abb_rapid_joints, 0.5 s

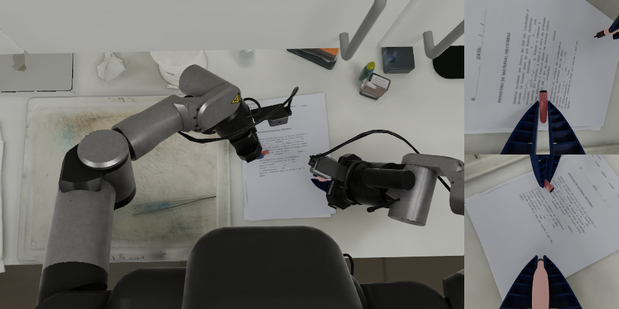R joints -64 -84 105 -121 -52 14 -85, 261 -201 47, 19 46 -87, 91 -41 -1, 8. L joints -70 18 -75 -51 -80 -65 -59, 330 -63 20, -30 -38 -88, -87 -27 41, 12. Camera 129 4 1120, 18 0 -98, -2 -100 0
T_ROB_R: MoveAbsJ [-63.8,-84.0,105.5,-121.5,-52.5,14.5,-84.9], vmax, fine, tool0;
T_ROB_R: g_MoveTo 8.1;
T_ROB_L: MoveAbsJ [-69.7,17.7,-75.3,-51.4,-79.5,-65.2,-59.1], vmax, fine, tool0;
T_ROB_L: g_MoveTo 11.9;

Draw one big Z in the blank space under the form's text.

T_ROB_R: MoveAbsJ [-56.0,-84.2,97.0,-123.1,-50.2,19.4,-84.5], vmax, fine, tool0;
T_ROB_R: g_MoveTo 0.0;
T_ROB_L: MoveAbsJ [-69.8,17.6,-75.4,-51.2,-79.3,-65.2,-58.9], vmax, fine, tool0;
T_ROB_L: g_MoveTo 0.0;
